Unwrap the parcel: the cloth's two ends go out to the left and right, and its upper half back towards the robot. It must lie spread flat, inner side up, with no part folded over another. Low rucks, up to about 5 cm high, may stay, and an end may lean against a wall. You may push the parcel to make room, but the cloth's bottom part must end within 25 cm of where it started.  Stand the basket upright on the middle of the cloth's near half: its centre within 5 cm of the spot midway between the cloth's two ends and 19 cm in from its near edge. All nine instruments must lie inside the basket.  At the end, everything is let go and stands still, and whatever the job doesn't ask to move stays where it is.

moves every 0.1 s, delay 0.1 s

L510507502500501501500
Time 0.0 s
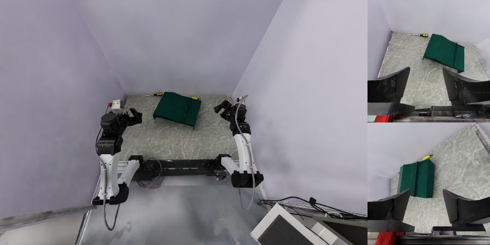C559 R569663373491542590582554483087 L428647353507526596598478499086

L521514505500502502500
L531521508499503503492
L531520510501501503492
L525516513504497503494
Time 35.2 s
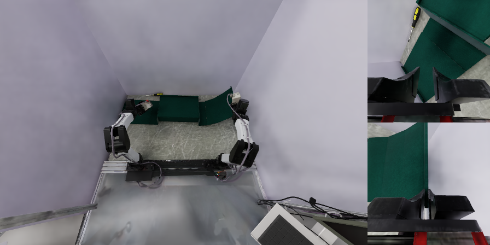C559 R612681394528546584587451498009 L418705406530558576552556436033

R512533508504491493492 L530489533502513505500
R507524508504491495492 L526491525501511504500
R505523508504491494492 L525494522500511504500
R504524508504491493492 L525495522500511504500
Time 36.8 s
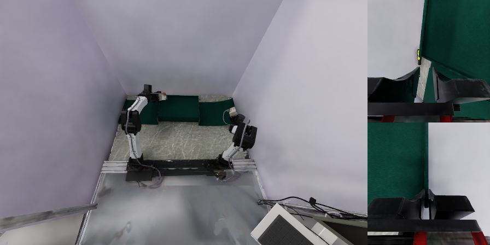C559 R628718394536539584575434499009 L449706438549564560514562423033

R490508505503491500492 L521495508498510500500
R490507505503491501492 L521496507498510500500
R490506505503491501492 L519497503497509500500
R490504505503491501492 L518497502498508499500
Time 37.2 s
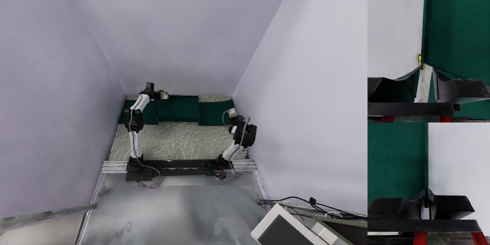C559 R629721394536539585574433499009 L453706442551565557508562422033

R490503505503491501492 L516496500498507499500
R489502504503491501492 L515496500498507499500
R490502504503491501492 L515495501498507499500
R490502504503491501492 L515494502499507499500
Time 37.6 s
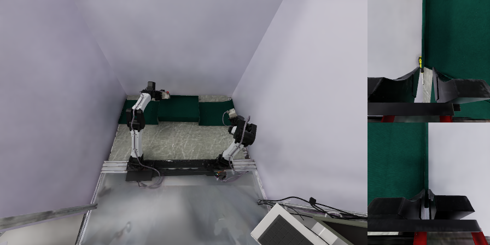C559 R630724395536539585575434499009 L456707444552566554503561421033

R490501504503491501492 L513496498498506498500
R489499504503492500492 L511496496498505498500
R489498504503492500492 L510495495498504498500
R489498504503492500492 L509493496499504498500
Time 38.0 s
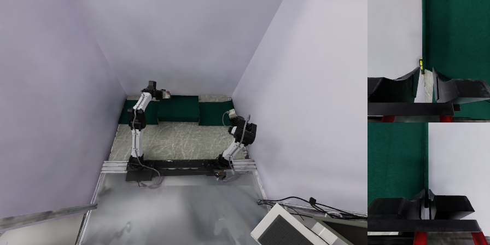C559 R630725395535539585575434499009 L457707445553567552501561420033

R489498504502492500492 L509493496500504498500
R490498504502492501492 L509493496500504498500
R490499504501493501492 L508494497500503498500
R490499503501494501492 L506494498
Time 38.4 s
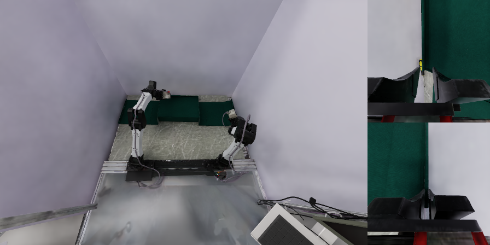C559 R629724395534537587574433499008 L458707444554567551500560420033

R491500503500495501492 L503495499
R494501501500497501492
R495501501
R496501501
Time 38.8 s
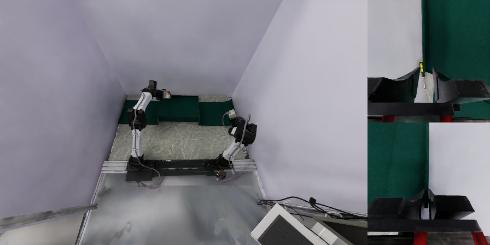C559 R629724395532536588574433500008 L460706444556566550500560420033

R496501501
R496502500
R496501500
R496502500
R497502500
R497502500
R497502500
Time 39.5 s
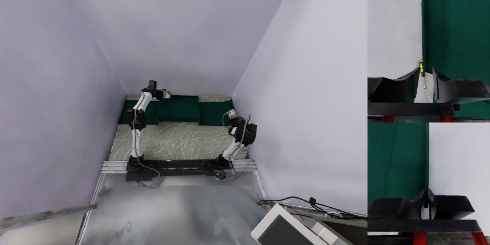C559 R629724395532536588574433501008 L460706444556566550500560420033

R498502500
R498501500
R499501499
hold
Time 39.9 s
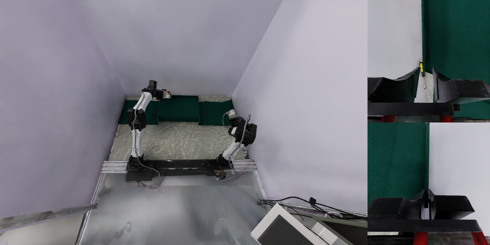C559 R628724395531536588574433501008 L460706444556566550500560420033

hold
hold
hold
L499498501
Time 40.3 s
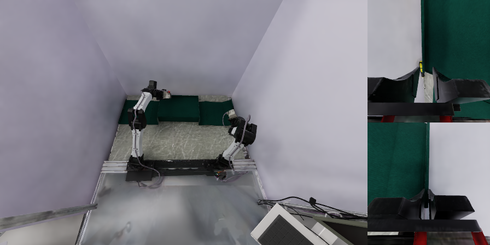C559 R628723395530536588575434501008 L460706444556567549500560420033

L499498501
L499498501
L499498501
L499498501
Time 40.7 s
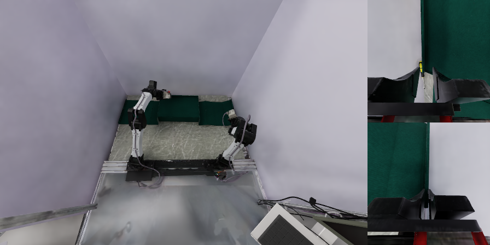C559 R628724395530536588575434502009 L460707444556567549500560420033

R501501499499500500526 L506506510503501500500
R501501499499500500526 L512515519506502500500
R502500499499501500523 L518522528509502500500
R507496499501503498500 L523532534510503500500
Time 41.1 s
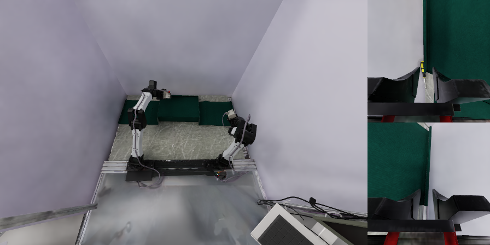C559 R626725395527538588576435505033 L460706446556565551500562422033

R507488488502504498500 L520537531507503501500
R506482477502504498500 L513533528505502501500
R500473469502503499500 L506521521504500501500
R497468467502503500500 L502511517504500500500
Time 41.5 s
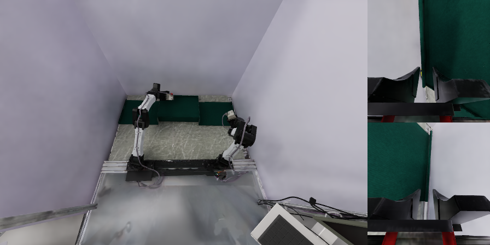C559 R624723392527538588576435505033 L466716452558562553498566425033

R494470467501502502500 L501513512
R486474476499502506500 L501514511501499501495
R480478485497502510500 L500514509501499501495
R475480493496502513500 L500513507
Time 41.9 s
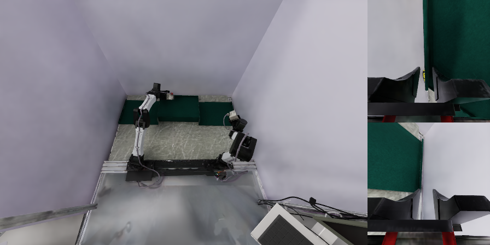C559 R622710384528533590575433501033 L466716455558561554498568426032

R481490497495502512500 L500512506
R483485500496504513505 L500512505
R483482499496505513505 L500513505
R478474500497505514500 L500512504
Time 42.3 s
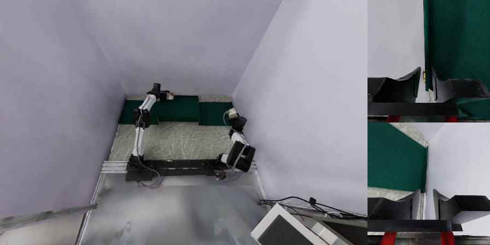C559 R613702383522537590581441505036 L466716456558560555498568427029

R484476500499505511500 L500510503
R485476500499506511500 L500510500498500501471
R484479499497506512500 L500510498497500501471
R479473500497506513500 L500508497497500501482
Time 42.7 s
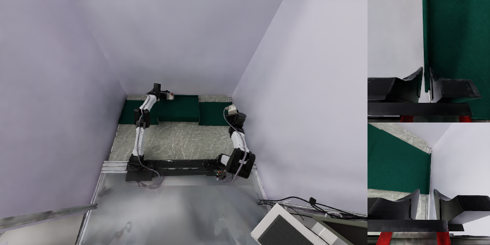C559 R606694383518539591586449505038 L466717457558559556498570428013

R486474501499506511500 L499507497498500501490
R486473500500506511500 L499507497498500501490
R485476499498506512500 L499507497498500501490
R478471500498505513500 L499507497
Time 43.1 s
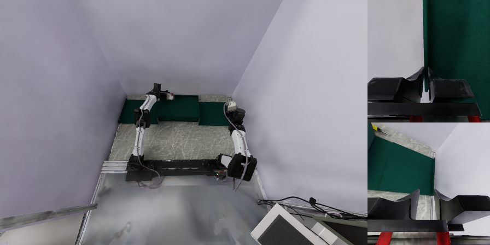C559 R599686384515540591590456505038 L466717457558559556498569428009

R484473501500506510500 L499507497
R485472501500506510506 L499501496
R485474500499507511506 L499496494
R480468502499506512500 L499491493499500501491
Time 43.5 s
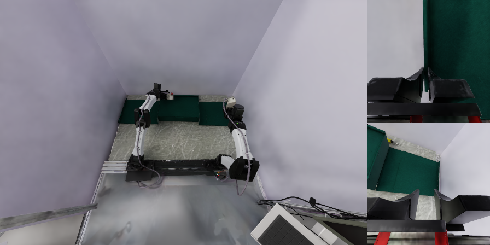C559 R591677384510541591593464506040 L466717457558559556498569428009

R486473503500506509500 L499491493
R486476503498506510500 L499486491
R485480503497507511500 L499481490500500501491
R479473505497506512500 L499476488
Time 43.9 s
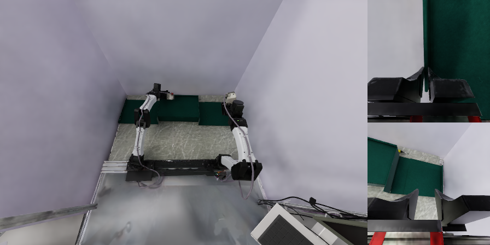C559 R583666384506541591596473505043 L466717457558559556498569428009

R485478505498506510500 L499476489
R486477504498506510500 L499471489
R486479504497507510500 L499466488501500500491
R481474505498506511500 L499462487
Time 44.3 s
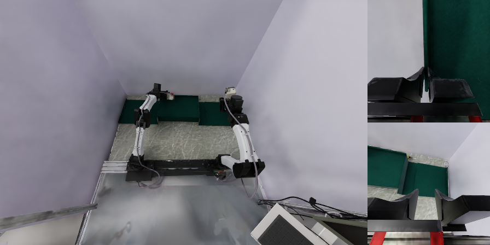C559 R576658384502541591598482506043 L466717457557560556498569428009

R485478506499506509500 L499461487502500500491
R489482505498507508506 L499461489503500499491
R492487505497507507506 L499461492504500499491
R492487507498506507505 L499463494504500499491
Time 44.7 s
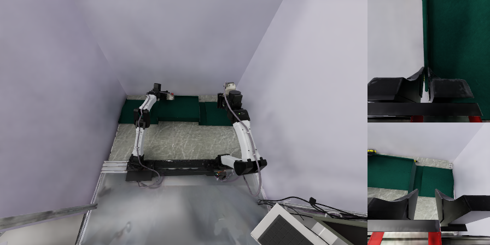C559 R569650384499541591599490506047 L466716455557562554497568426009

R494488507499506506500 L499465495504500499491
R496490506499506505500 L499465495504500499491
R498491507499506504500 L500465495504500499491
R498492508499506503500 L499466495504500499491
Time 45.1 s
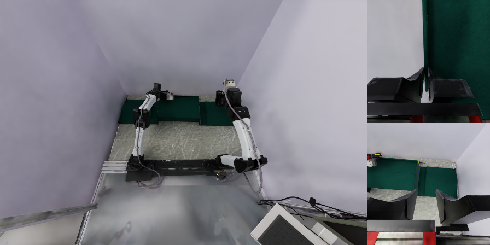C559 R566646384497542591600495505049 L466716454557562554497568426009

R499493508499506503500 L499470497504500499491
R499493508499505503500 L500478499504500499491
R499493508500505503500 L500490501
R501494508500505502500 L500502501
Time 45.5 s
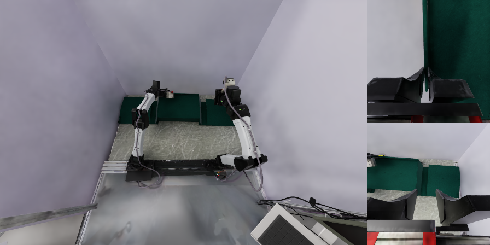C559 R563643385497543590600498505049 L466706453557559557497571429009

R501497508500505502500 L500507502
R503498508500505501500 L500507502
R504499509500505501500 L500505502
R504499509500505500500 L500505502
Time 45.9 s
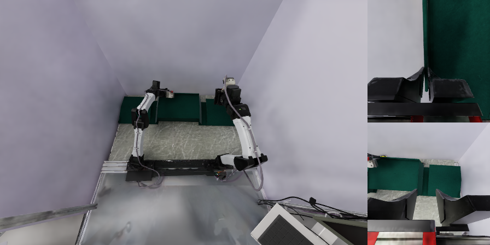C559 R563643384496543590600499504049 L466706453557559557497571429009

R504498509500505500500 L500504502
R503499508500504500500 L501504502
R503499504 L501504502
R502498501 L501504501
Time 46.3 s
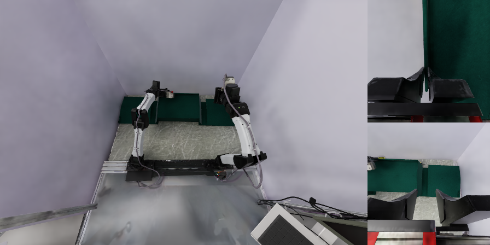C559 R563643386499543590600499501049 L466706453557559557497571429009

R501498500 L501504501
R500498500 L501504501
L501505500
L501505500
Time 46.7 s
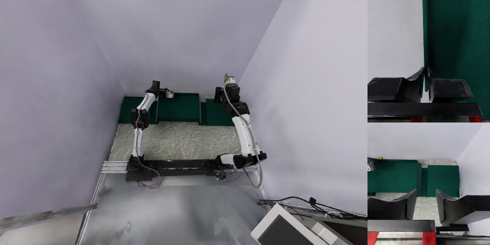C559 R564643387500543590600499500049 L466706453557558558498571430009

L501505500
L501505500
L500504500
L500502499
hold
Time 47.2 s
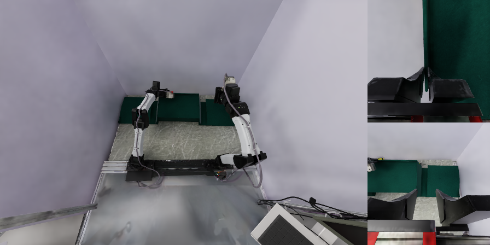C559 R564643387500543590600499500049 L466707453557559557498571430009

L501498499
L501498499
L500498499
L500498499
L501498499
L501498499
L501498499
L500498499
L500486494
L500475488502501500491
L500456477503501500491
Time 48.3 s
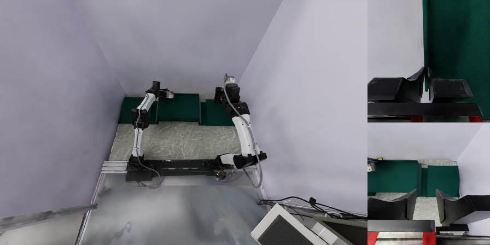C559 R564643387500543590600499500049 L466708453557559557497571429009

L499435466506500500491
L499434473507500500491
L499425469509500500491
L499429465508499500491
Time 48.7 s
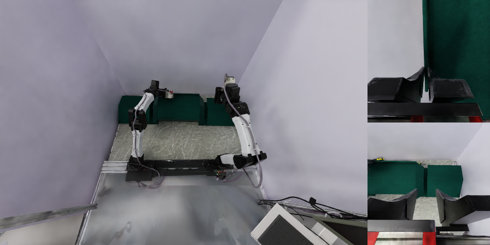C559 R564643387500543590600499500049 L466697446558558557497571430009

L498441452503499501491
L498441445500499501491
L498442440498499501491
L498446436497499501491
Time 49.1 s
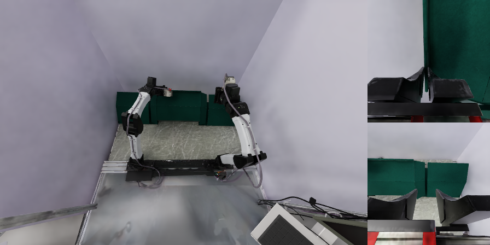C559 R564643387500543590600499500049 L466678434559555559497574433009

L498462438496498502491
L498474442495498502491
L498483447494498502491
L498493463495498502491
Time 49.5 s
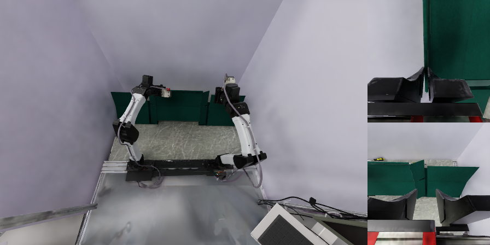C559 R564643387500543590600499500050 L466664419559555558498574433009

L498492464496498502491
L498489461498498502491
L498485454499498502491
L498483463
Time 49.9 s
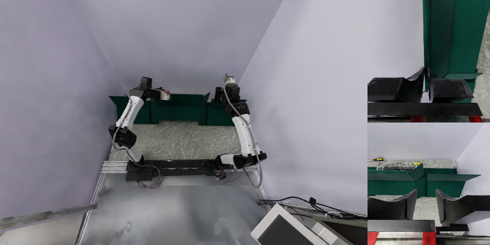C559 R564643387500543590600499500050 L466663406559560554497569427009

L498484462501498502491
L498489462500498502491
L498496455498498502491
L498496464498498502491
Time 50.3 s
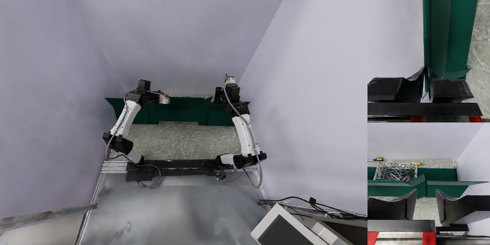C559 R564642387500543590600499500050 L466659394559560553497567426009

L498498464498498502491
L498501463497498502491
L498507456495499502491
L498506464496499502491
